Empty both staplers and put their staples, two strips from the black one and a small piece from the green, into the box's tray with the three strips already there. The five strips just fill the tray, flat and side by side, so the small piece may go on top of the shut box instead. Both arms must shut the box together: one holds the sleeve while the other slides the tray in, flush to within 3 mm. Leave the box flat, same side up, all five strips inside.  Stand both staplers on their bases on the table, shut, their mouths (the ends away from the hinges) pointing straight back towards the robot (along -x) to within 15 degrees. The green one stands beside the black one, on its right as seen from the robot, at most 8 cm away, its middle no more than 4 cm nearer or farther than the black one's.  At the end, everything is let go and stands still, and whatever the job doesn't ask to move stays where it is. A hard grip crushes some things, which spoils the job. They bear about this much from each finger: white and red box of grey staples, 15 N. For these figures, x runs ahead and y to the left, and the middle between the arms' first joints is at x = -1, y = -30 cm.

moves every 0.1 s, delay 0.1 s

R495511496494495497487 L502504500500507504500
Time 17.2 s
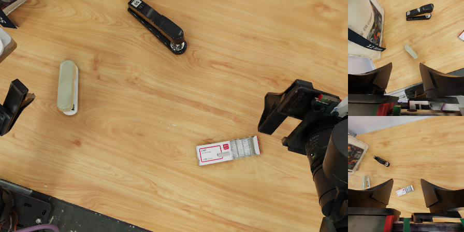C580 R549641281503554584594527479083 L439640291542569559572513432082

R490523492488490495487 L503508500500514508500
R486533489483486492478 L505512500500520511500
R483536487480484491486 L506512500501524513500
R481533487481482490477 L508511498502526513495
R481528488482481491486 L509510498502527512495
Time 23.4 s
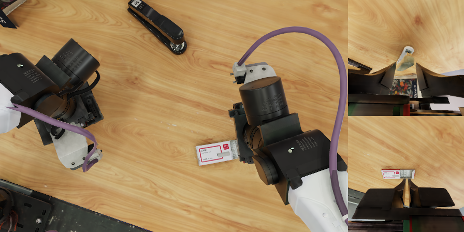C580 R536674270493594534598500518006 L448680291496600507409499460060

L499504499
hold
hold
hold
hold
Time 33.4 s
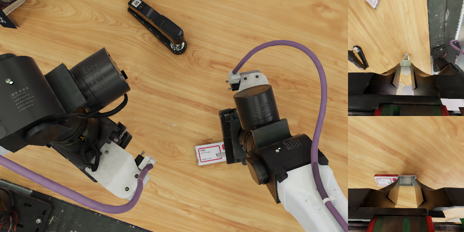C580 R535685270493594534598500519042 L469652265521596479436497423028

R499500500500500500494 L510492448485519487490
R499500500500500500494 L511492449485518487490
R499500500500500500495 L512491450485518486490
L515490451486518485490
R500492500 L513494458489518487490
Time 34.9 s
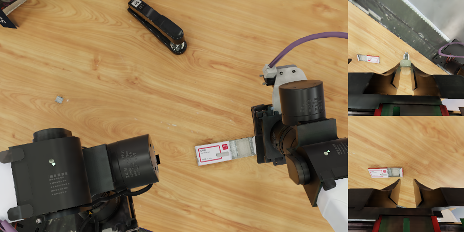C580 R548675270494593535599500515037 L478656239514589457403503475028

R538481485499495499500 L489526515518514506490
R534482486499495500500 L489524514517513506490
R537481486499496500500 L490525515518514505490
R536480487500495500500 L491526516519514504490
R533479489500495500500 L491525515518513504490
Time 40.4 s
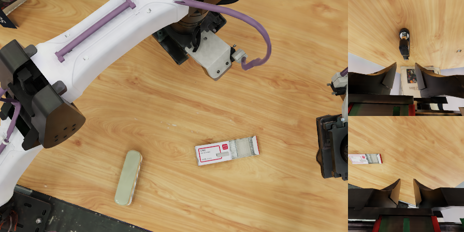C580 R570665264494594534598500518037 L498665324490599511426501433056

L498507507500495499500
L499508509501495499500
L499509509501495499500
L500507508501496499500
L501505507501496498500
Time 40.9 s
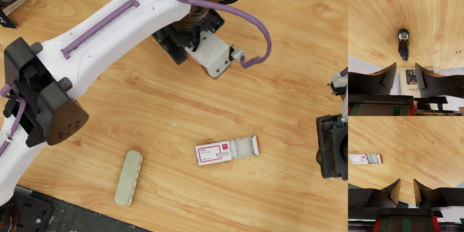C580 R570665264494594534598500518037 L497667325489599510427499432056

L501502507501496498500
L501502507501496498500
L501501507501496498500
L502500507502497497500
L501498506502497497500
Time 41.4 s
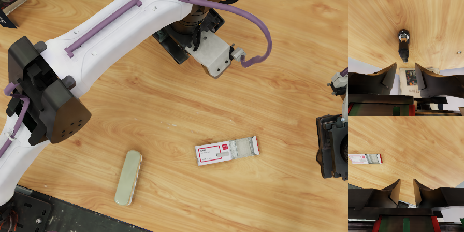C580 R570665264494594534598500518037 L497669325488599510428498431056

L501498503501498498500
L501498501
L502498499
L502498499
L501498499
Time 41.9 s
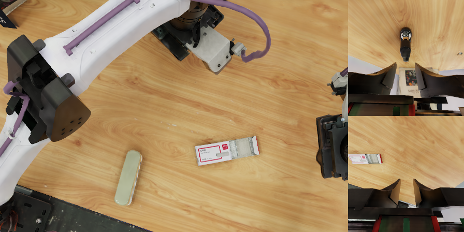C580 R570665264494594534598500518037 L497668327489599511430500429056

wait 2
L501509499
L501517499
L500523499
L500515499
L503507501502500498492
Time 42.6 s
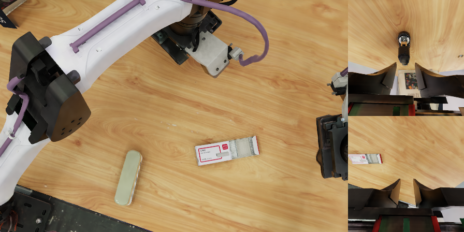C580 R570665264494594534598500518037 L496674326487599509430497429056

L503504501502500498492
L501504500501500498494
L500504499
L500505498
L500504498
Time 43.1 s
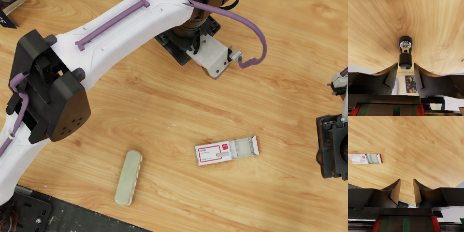C580 R570665264494594534598500518037 L497679327488599509430498429048

L500504498
hold
L500497499
L500496498
L499495498
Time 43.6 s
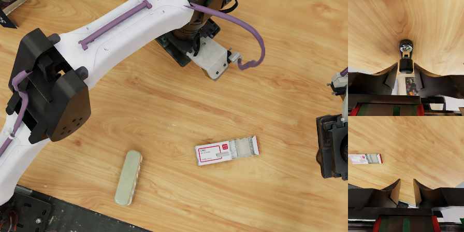C580 R570665264494594534598500518037 L498681327488599510430499429048

L499495497
L498495497
L499494497
L500493499
L501492500
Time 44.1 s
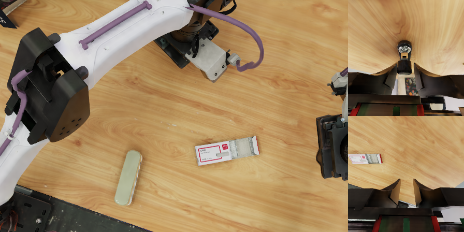C580 R570665264494594534598500518037 L497682326487599509430498429048

L502495500
hold
L500503499
L500503499
L500503499
L500503499
L500503499
L500503499
L500503499
L499503499
L499503499
L499503500
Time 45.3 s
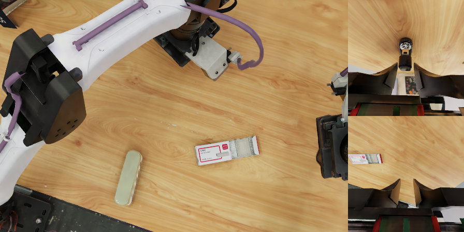C580 R570665264494594534598500518037 L497679326489599510430500429048

L500502500
hold
hold
L500501500500500500467
L500501500500500500467
L500501500500500500476
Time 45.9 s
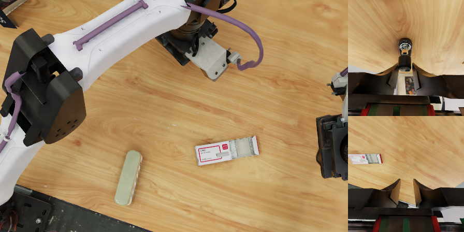C580 R570665264494594534598500518037 L497680326489599510430500429034

L500501500500500501489
L500501500500500500489
L500501500500500500489
L504496493498496498490
L509492486496491496490
L510492479496483495490
L511492474497477495490
L509494470498474498490
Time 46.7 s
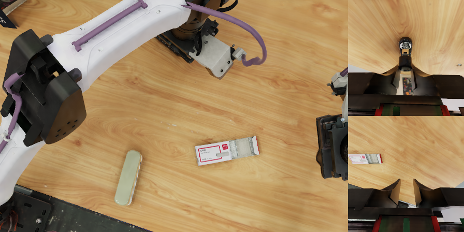C580 R570665264494594534598500518037 L498679324492599508436501423028

L508494467498472499490
L507494467498470499490
L506493469498469499490
L505493470499468499490
L505492470499468499490
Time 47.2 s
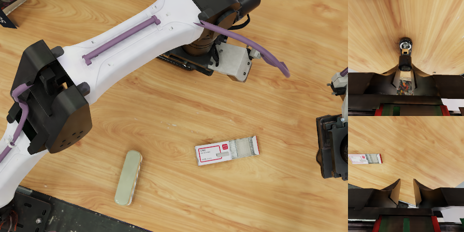C580 R570665264494594534598500518037 L502679314492600504463501407028

L505492469499468499490
L505492467499468499490
L504492466499468499490
L505490466499468499490
L507487467499468497490
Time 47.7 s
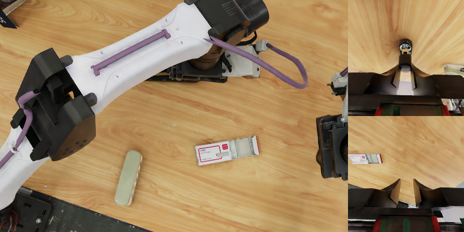C580 R570665264494594534598500518037 L503680304491600501498500400028

L509486468500468496490
L507484469500469497490
L507483471501469497490
L506478475503476491490
L503475479506482485490
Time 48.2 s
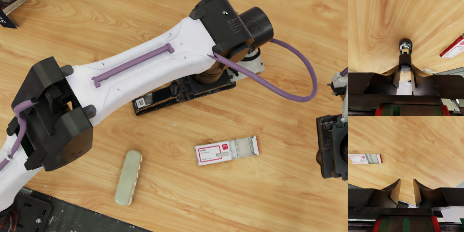C580 R570665264494594534598500518037 L505680294492600497532500405028

L500466486510489478490
L504460496513493473490
L507459502516496470490
L509460506517498468490
L508463505517499468490
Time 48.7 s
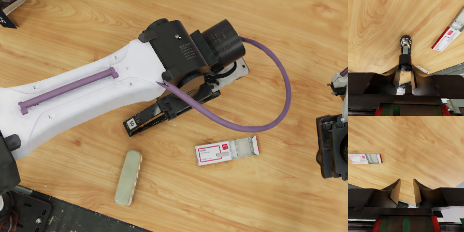C580 R570665264494594534598500518037 L499672287510599505543500410028

L508464504517499468490
L509463505518499468490
L509462506518499467490
R486499505500498500500 L510464507517499469490
R472499510500496500500 L512466508516500471490
